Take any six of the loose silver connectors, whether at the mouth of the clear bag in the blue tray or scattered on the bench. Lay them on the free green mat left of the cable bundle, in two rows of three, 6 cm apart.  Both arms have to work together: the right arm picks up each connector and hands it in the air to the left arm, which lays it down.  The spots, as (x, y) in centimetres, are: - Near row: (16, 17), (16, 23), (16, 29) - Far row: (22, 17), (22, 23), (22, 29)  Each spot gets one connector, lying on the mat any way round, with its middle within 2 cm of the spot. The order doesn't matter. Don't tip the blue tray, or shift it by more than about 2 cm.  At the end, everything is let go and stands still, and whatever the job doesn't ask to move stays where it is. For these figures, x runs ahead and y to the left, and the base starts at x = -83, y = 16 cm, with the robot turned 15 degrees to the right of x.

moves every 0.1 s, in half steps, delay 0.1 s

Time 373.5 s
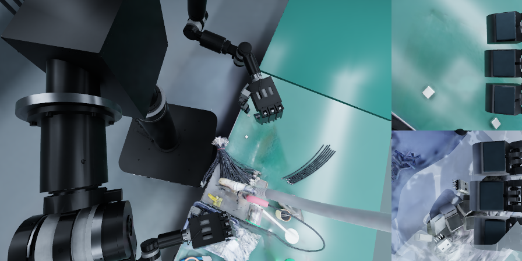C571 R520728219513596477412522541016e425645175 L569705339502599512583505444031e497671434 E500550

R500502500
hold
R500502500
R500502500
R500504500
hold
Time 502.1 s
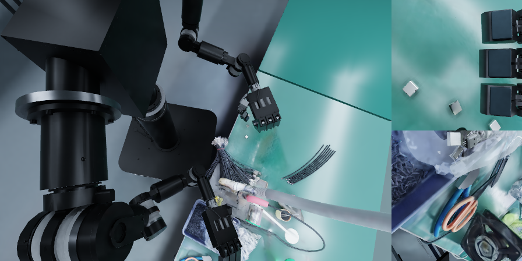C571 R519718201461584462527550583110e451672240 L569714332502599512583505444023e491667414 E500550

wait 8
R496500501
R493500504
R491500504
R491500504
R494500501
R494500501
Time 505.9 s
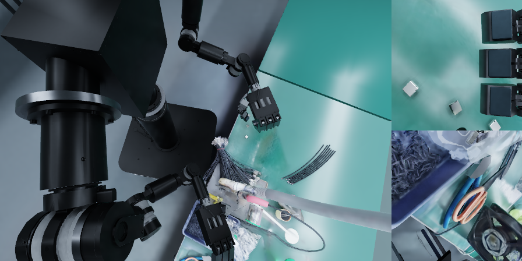C571 R513719203461584462526549583110e447672240 L569714332502599512583505444023e491667414 E500550

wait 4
R500494500
R500488500
R505486503505504495500
R508484509510506490500
R518492519522514479500
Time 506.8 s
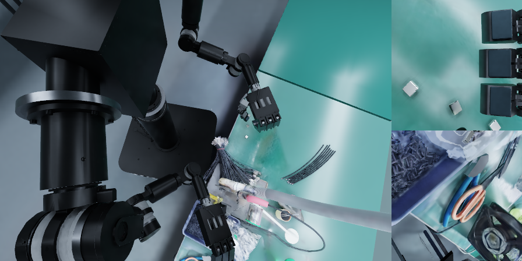C571 R514716204464587466530545584110e447672240 L569714332502599512583505444023e491667414 E500550

R528500527532524469500
R529502531538526467493
R529502531538524467493
R523502524529520473500
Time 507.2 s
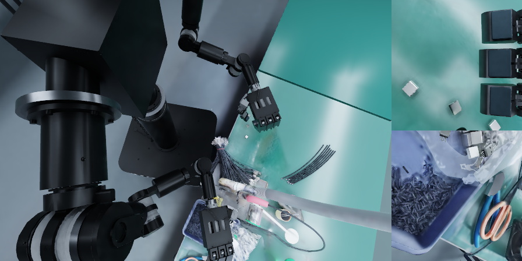C571 R519716209480598492550517585102e451672244 L569714332502599512583505444023e491667414 E500550

R516502517521516481500
R506500509510508490500
R501500504
hold
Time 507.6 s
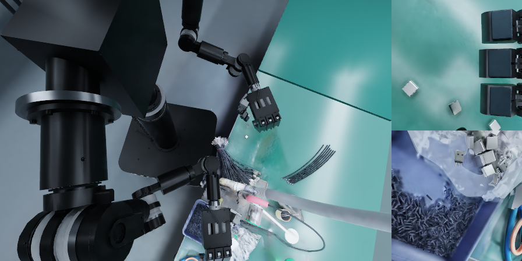C571 R522716212492599506559500581103e453671246 L569714332502599512583505444023e491667414 E500550

hold
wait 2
R500498490495496503500
R498496482489490506500
R495494466478482513506
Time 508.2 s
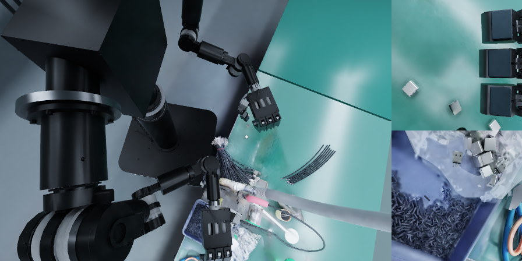C571 R522716211491600504557502582103e453671245 L569714332502599512583505444023e491667414 E500550

R492492451469476519506
R491494449469476517500
R490496453471476516500
R494508471482486510505
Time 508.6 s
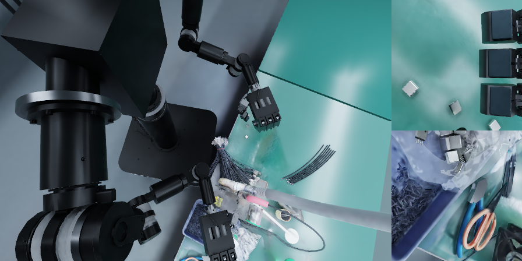C571 R520715202480596481541526587107e448672238 L569714332502599512583505444023e491667414 E500550

R497518486491494504505
R499516496
R500512500
R502506502
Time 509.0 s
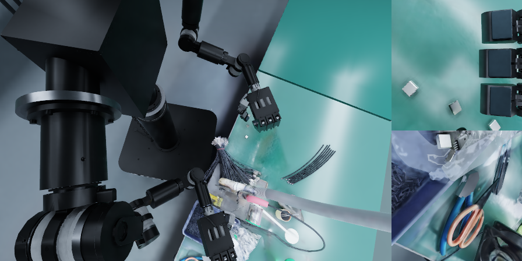C571 R519718198477593473536534587111e447673235 L569714332502599512583505444023e491667414 E500550

hold
hold
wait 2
R498502500
R498504500
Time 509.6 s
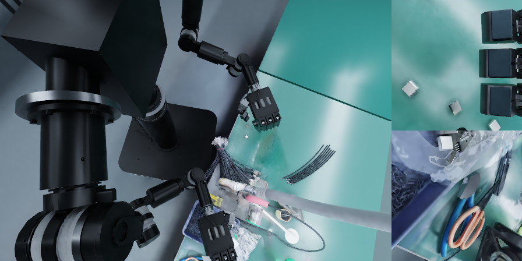C571 R519718199477593472536534587111e447673236 L569714332502599512583505444023e491667414 E500550

hold
hold
R500502500
R500504500
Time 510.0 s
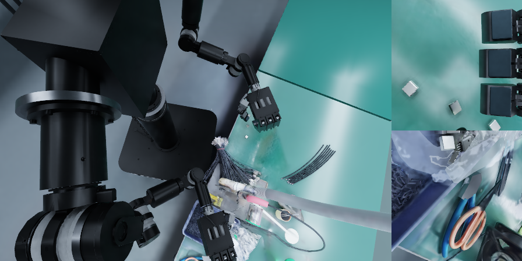C571 R519719199477593472536534587111e447673236 L569714332502599512583505444023e491667414 E500550

hold
R500502500
R500504500
R500500500
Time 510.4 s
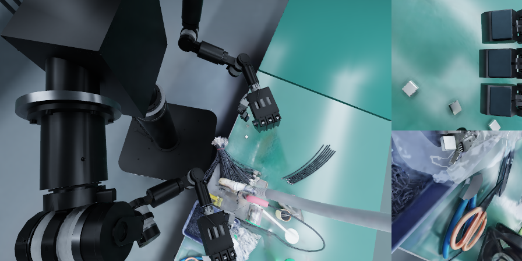C571 R519719199478594472536534587111e447673236 L569714332502599512583505444023e491667414 E500550

R500500500
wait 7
R500500502
R499500504
R499500506
R499500506
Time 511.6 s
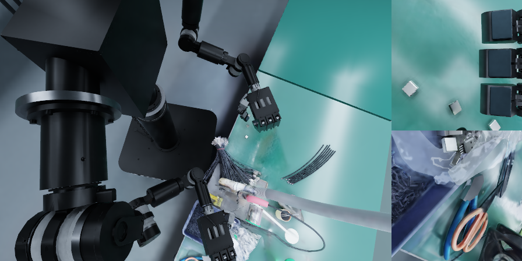C571 R519719199478594473536534587111e447673236 L569714332502599512583505444023e491667414 E500550

R499498506
R499498506
R499500506
R499500506
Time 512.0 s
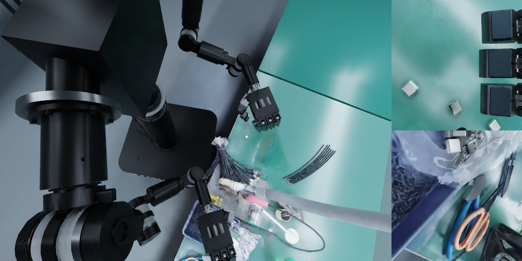C571 R519719201478594473536534587111e447673237 L569714332502599512583505444023e491667414 E500550

R499500504
R499500504
hold
R500498502
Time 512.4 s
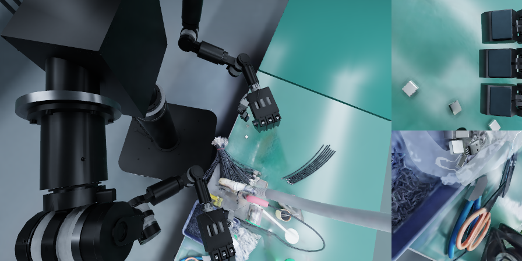C571 R519719201478594473536534587111e447673238 L569714332502599512583505444023e491667414 E500550

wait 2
R498500502
hold
R499500506
R500500508
R498500509
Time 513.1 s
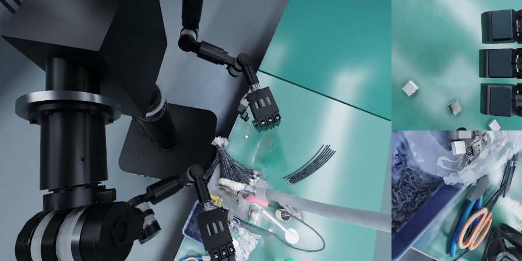C571 R518719202478594473536534587111e447673238 L569714332502599512583505444023e491667414 E500550

R496500509
R495500507
R497500507
R497500507
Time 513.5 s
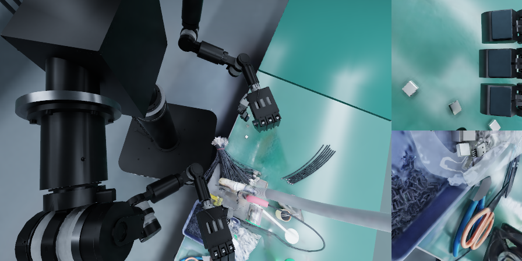C571 R518719204478594473536534587111e447672239 L569714332502599512583505444023e491667414 E500550

R497500505
R497502505
R497504505
R496504503
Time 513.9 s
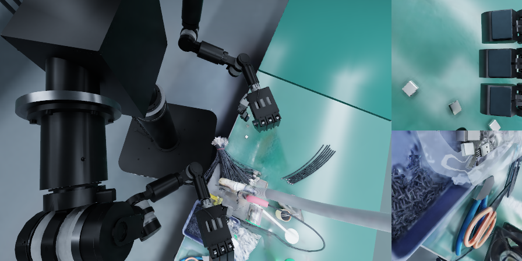C571 R517720205478594473535534587111e447672240 L569714332502599512583505444023e491667414 E500550

R496504503
R497504505
R497504505
R496506503
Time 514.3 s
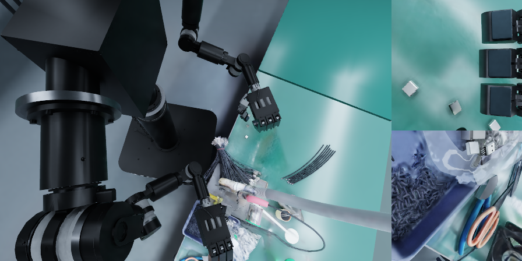C571 R517721206477593473535534587111e447672241 L569714332502599512583505444023e491667414 E500550

R496506503
R496506503
R496506503
R496502503
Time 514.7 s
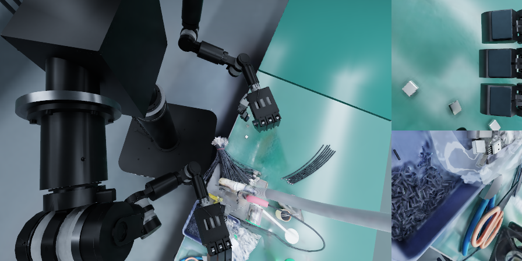C571 R516722206478594473536534587111e447672242 L569714332502599512583505444023e491667414 E500550

R495500503
R496500503
hold
hold
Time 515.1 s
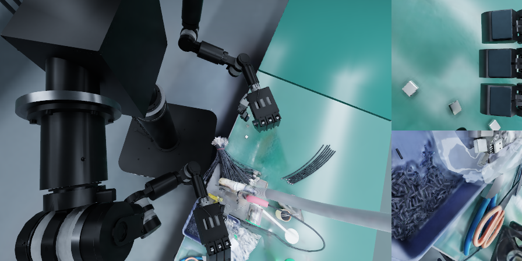C571 R516722206478594473536534587111e447672242 L569714332502599512583505444023e491667414 E500550

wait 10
R500496500
R500492500
R500486500502502500500
R502480502504502497500
R512482508514512491500
